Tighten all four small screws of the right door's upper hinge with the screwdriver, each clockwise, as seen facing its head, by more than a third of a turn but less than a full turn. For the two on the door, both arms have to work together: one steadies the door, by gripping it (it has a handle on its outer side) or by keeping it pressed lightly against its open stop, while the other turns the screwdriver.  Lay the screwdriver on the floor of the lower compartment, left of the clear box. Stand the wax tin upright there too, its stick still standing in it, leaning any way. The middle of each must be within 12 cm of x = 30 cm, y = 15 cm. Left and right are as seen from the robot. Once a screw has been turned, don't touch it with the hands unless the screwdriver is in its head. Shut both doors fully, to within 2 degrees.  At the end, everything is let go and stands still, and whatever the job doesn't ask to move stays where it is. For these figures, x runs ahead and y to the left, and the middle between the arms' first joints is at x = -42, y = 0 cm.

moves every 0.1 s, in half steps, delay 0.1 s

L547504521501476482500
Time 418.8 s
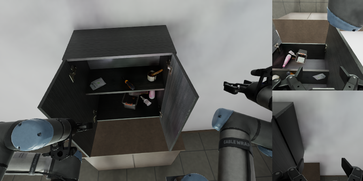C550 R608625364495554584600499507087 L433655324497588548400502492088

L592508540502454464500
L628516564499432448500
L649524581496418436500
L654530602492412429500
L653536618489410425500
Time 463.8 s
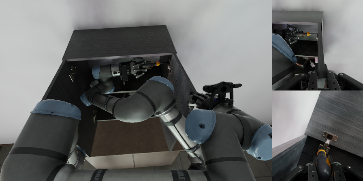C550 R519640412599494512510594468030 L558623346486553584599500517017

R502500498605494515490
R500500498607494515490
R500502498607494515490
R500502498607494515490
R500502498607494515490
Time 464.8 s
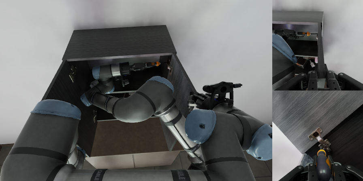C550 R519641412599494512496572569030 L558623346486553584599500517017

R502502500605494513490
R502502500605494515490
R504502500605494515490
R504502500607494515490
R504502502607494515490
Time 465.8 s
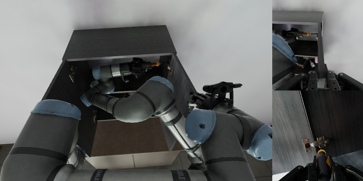C550 R519641412599494512486471595030 L558623346486553584599500517017

R504500504607494513490
R504500504607494513490
R504498504605494515490
R504498504605494515490
R504498502581496511490
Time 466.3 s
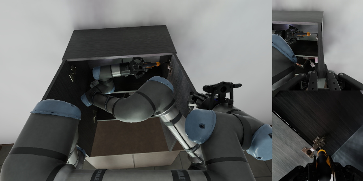C550 R519641413599494512487425565030 L558623346486553584599500517017

R504498502556498507490
R502498502534498504490
R502498500518500503490
R502498500510500503490
R502498500506500502490
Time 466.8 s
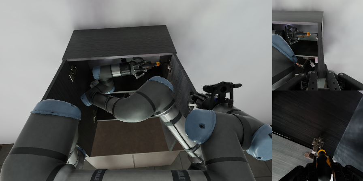C550 R519641413599494512489410542030 L558623346486553584599500517017

hold
hold
R504500500
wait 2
R504500500
R500500500
R494500500
R490500495456502495490
R485498491408504490490
R485498481365506484490
R486496473335508480490
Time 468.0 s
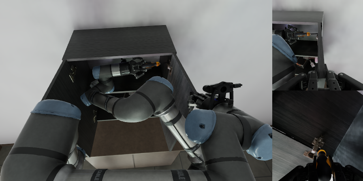C550 R519641413599494512488417555030 L558623346486553584599500517017

R490494463321508479490
R497490454313508478490
R499488444307508476490
R502486436301508476490
R502486436293508475490
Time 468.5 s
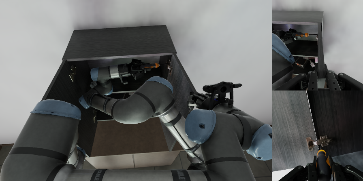C550 R518641408599495513486490599030 L558623346486553584599500517017

R504486436287506473490
R503486444281506472490
R503486452275506470490
R504486462269506470490
R504488470264506467490
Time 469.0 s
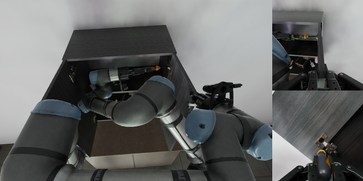C550 R518639401599496514493572570030 L558623346486553584599500517017

R505488478268506468490
R507490484274504468490
R507492488303504472490
R506492492333502476490
R504494494373502482490
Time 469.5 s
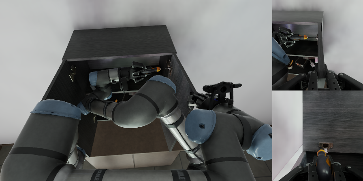C550 R519638399599497515505599488030 L558623346486553584599500517017

R502494498415500489490
R502496498452500495490
R502496498478500499490
R502496498492500500490
hold
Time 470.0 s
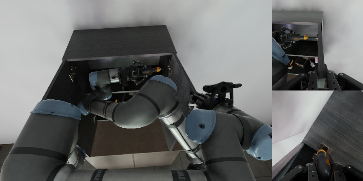C550 R519638398599497516511583445030 L558623346486553584599500517017

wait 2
R502496498
R502494498
R502494498
R502494498
R502494498
R500496498
R500496498
R500496498
R500496498526500506490
R502498498552498509490
R502498496575498513490
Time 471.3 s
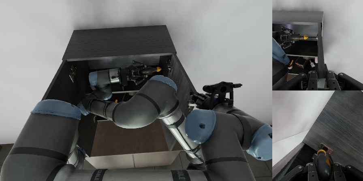C550 R519638398599497516511584446030 L558623346486553584599500517017

R502498496591498516490
R502498496599498518490
R502500496603498518490
R502500496605498519490
R502500498607498519490
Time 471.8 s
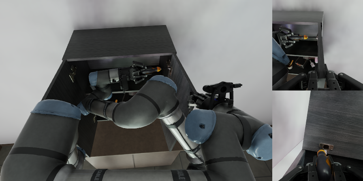C550 R519638398599497516505599488030 L558623346486553584599500517017

R502500498607498519490
R502500498607498519490
R502500498607496519490
R502502498607496519490
R502502498607498517490
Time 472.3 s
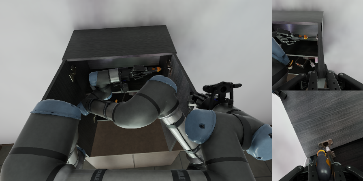C550 R519638398599497516496591541030 L558623346486553584599500517017

R502502498607498517490
R502500500607498519490
R502500500605498519490
R500502500605498519490
R502502502605498519490
